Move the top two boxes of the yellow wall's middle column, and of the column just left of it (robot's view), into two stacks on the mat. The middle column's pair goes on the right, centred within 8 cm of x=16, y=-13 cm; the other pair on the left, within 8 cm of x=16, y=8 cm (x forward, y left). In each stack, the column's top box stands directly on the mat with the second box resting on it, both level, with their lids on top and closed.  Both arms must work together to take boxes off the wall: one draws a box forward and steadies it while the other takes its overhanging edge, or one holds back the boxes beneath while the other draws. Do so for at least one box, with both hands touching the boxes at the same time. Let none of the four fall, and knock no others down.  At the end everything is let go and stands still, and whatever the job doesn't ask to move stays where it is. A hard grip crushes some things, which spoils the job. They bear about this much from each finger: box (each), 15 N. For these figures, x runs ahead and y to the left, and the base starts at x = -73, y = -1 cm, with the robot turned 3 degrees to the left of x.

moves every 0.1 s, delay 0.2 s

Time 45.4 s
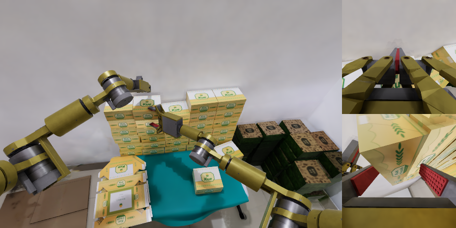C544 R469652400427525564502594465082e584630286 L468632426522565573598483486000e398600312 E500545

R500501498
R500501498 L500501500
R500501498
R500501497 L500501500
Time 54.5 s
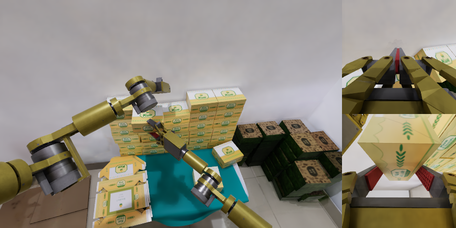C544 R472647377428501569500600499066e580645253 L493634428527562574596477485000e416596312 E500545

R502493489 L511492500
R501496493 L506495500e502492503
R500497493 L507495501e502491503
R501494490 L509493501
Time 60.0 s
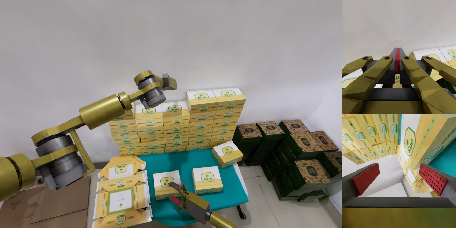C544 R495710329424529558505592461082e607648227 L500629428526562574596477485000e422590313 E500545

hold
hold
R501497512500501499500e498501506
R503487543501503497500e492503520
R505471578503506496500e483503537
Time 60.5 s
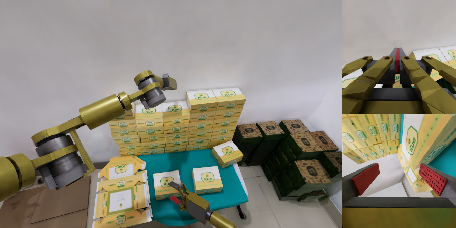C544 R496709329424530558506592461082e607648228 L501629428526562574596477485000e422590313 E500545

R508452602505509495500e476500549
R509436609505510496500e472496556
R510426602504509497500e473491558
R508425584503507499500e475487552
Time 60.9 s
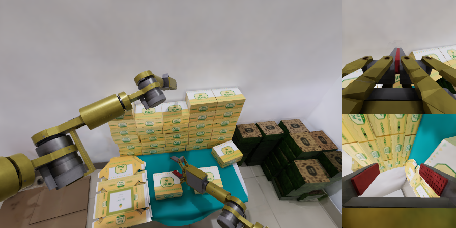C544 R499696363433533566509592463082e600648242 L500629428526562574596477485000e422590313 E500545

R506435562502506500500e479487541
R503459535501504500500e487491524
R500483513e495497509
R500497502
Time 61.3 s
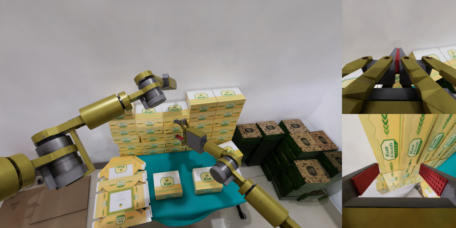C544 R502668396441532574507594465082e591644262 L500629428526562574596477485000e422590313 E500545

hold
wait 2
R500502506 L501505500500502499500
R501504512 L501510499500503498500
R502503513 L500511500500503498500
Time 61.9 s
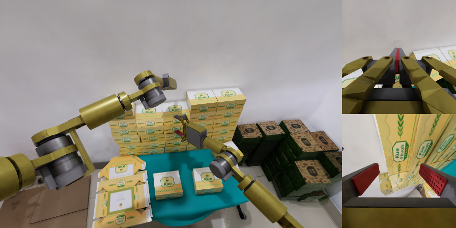C544 R503665398442532575507594466082e590643264 L501629428527562574596477484000e421590313 E500545

R502502510 L500510500
R502503510e508495514 L500510500500503499500
R502504512e509494516 L501511499500504499500
R503504514 L500512499500503499500
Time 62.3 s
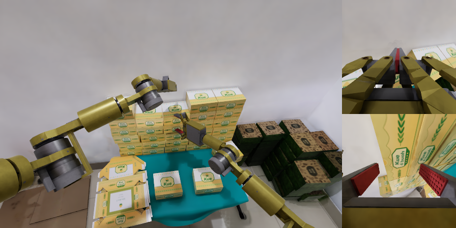C544 R503666402442532575506594465082e590641269 L502632428532561573595474480000e419593313 E500545

R502502511 L501509500
R501503505 L500511501500501499500
R500504501 L500513502
R500503501 L499513502
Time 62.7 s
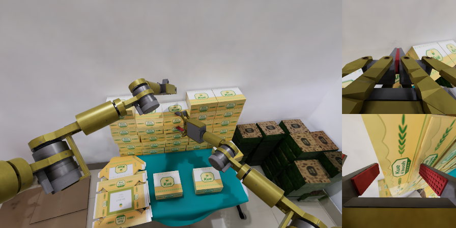C544 R504668407442532575507594466082e593639274 L503636428536560572593472476000e417595312 E500545

R500502501 L500508501500501500500
R500502500 L500507501
R500503500 L500509501
R500504501 L500510501500501500500
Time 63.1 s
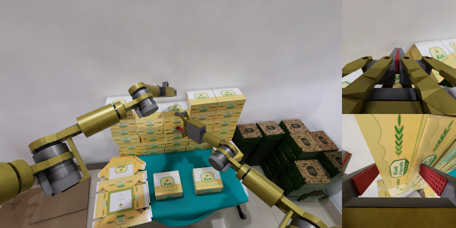C544 R504669407442532575507594466082e593639274 L503640429537559571593472475000e417597312 E500545

R500503501 L500508501
R500503500e505499503 L499507501
R500502498e506501501 L500506501
R501502495 L500505501
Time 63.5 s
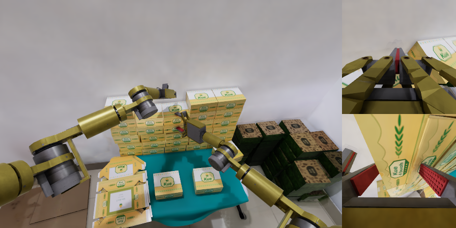C544 R504669408441531575506594466083e593639274 L503643429538559571592471474000e417597311 E500545

R501500495 L500504500
R501501495 L500503500
R501501496 L500503500
R501501496 L500503500
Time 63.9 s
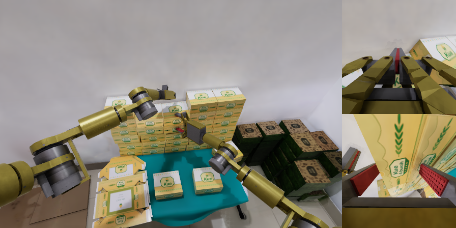C544 R504669406441531575506594466083e594639274 L502645430538559571592472474000e417598311 E500545

R500501497 L500503500
R500502498 L500503500
R500501497 L500503500
R500501497 L500502500
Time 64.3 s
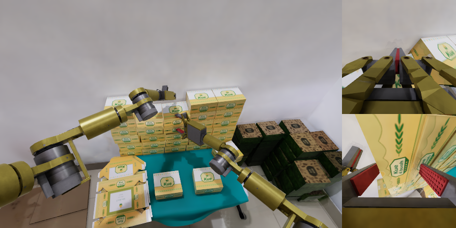C544 R504669405441531575506594466083e594640272 L502646430538559571592472474000e417598311 E500545

R501501498 L500502500
R501501498 L500502500
R500501497 L500502500
R500501497 L500503500
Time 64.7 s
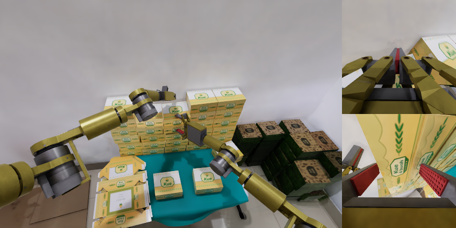C544 R504669404441531575506594466083e595640271 L502647430538559571592472474000e417598311 E500545

R500501498e506500501 L500503500
R500501498e506500501 L501502500
R501501498 L500502500
R501500498 L500502500
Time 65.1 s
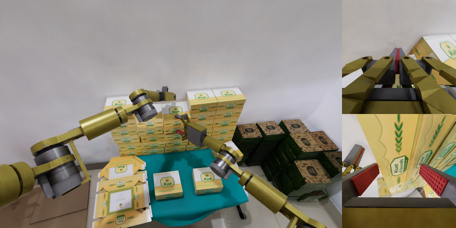C544 R504669403442531575506594466083e596641271 L502648430538559571592472474000e417598311 E500545

R501501497 L500502500
R500501498 L500502500
hold
hold
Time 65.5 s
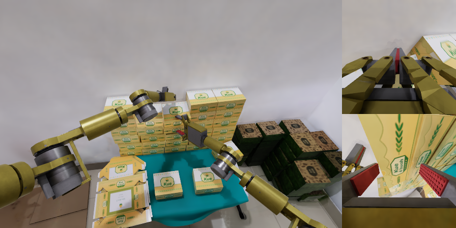C544 R504669402442531575506594466083e596641270 L502648430538559571592472474000e417598311 E500545

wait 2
L499507501
L499512502
L499512501
L499510500
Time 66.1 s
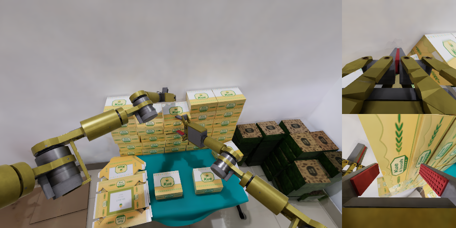C544 R504669402442531575506594466083e596641270 L502650430538559571592472474000e418599310 E500545

L500509501
L500508501
L500508500
L500508500
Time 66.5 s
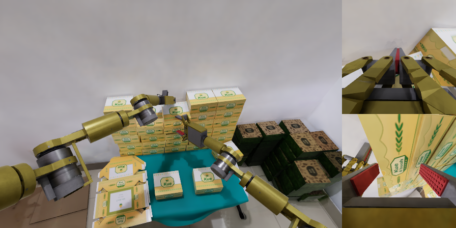C544 R504669402442531575506594466083e596641270 L502654431538559571592472474000e419599310 E500545

L500508499
L500508498
Re505499503 L500507499
Re505499503 L500505499
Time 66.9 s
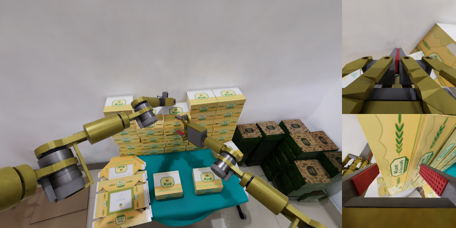C544 R504669402442531575506594466083e596641270 L502656431538559571592472473000e419600309 E500545

R501499500 L500503499
R500496500
R500496500
R500496500
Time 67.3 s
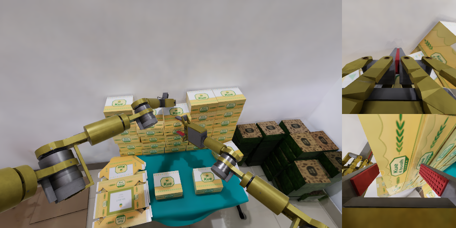C544 R505670401442532575507594466083e597641271 L502657431538559571592472473000e420600309 E500545

R500496500
R500498500
R500500502504500501500
R500499503508500501500
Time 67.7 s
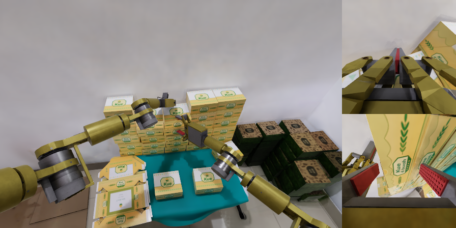C544 R505669401442532575507594466083e598641271 L502657431538559571592472473000e420600309 E500545

R500501502507500501500
R499501501505500502500 L500500500
R499501501506500502500
R499501502506500502500 L499501499
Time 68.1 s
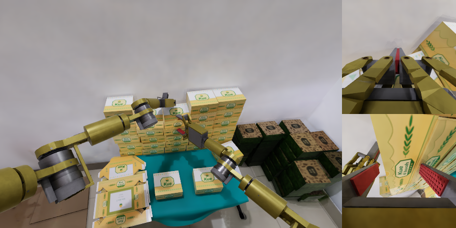C544 R505667403441523578506597475083e594642267 L502657431538559571592472473000e420600309 E500545

R498501501506499502500
R498501501507499501500 L500501500
R499502501504500501500
R498500500503499502500 L500499499
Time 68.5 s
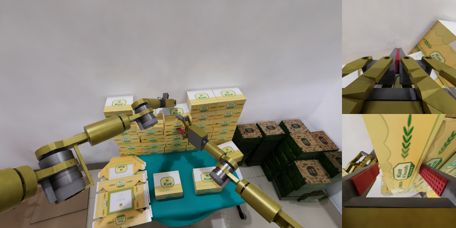C544 R505667404441513579504599486083e589642265 L503658430538559571592472473000e420601309 E500545

R498500501506499502500
R498501501506499501500
R497500501506499501500
R497500500504499501500
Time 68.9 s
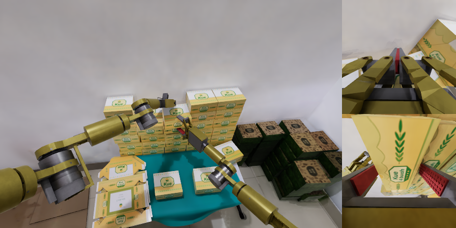C544 R506668404441506580502600494083e585642265 L502658430538559571592472474000e420601309 E500545

R497501499
R497500499
R496499499
R496500498
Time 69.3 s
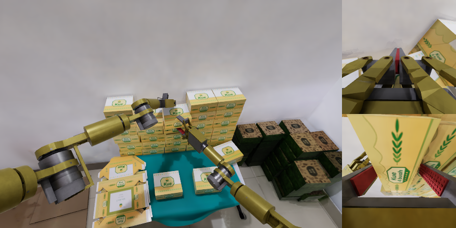C544 R506668405441502581502600499083e583641266 L502658430538559571592472474000e420601309 E500545

R498500499
hold
hold
hold
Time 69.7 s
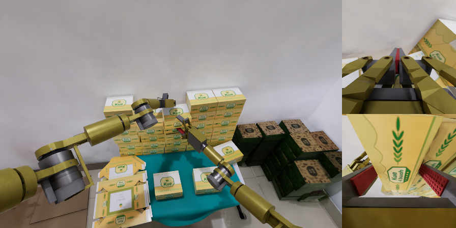C544 R505668405440502580501600499083e583641266 L502658430538559571592472474000e420601309 E500545

hold
R500500499500500500495
R500500498500500500495
R500501497500500500495
R500500497500500500495
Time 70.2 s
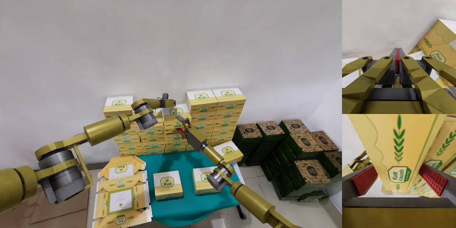C544 R505668405440502580501600499080e583641266 L502658430538559571592472474000e420601309 E500545

R500500498500500500495
R501500498500500500495
R501500498e507502500
R500501498e507502501
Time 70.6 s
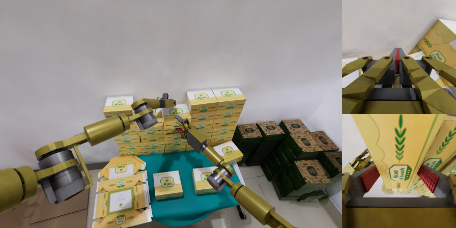C544 R505667404440501580501600499072e583641265 L502658430538559571592472474000e420601309 E500545

R500500497
R500500498
R500501499500500500495
R500501499500500500495
